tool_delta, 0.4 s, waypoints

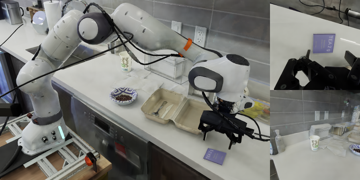R 305 627 672, -1 100 1, -87 -1 50, 89. Camera 688, 0 50 86, 100 0 0

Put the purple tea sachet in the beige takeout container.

R507499555501500499499
